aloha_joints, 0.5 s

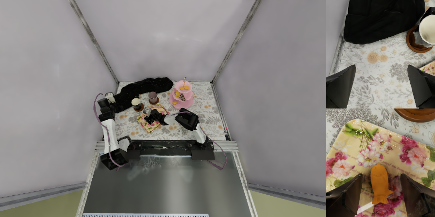R joints 60 124 66 27 -4 -3, 260 168 21, 38 78 -51, 90 -43 0, 62. L joints 22 52 51 -36 8 5, 264 397 223, 79 18 -59, 22 -97 0, 83. Camera -168 3 961, 49 2 -87, 0 -100 -2
[0.376, 0.912, 0.898, -0.620, 0.143, 0.093, 0.97, 1.042, 2.166, 1.153, 0.479, -0.062, -0.044, 0.71]

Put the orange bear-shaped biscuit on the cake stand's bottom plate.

[0.376, 0.912, 0.898, -0.620, 0.143, 0.093, 0.97, 1.046, 2.202, 1.129, 0.518, -0.084, -0.058, 0.72]
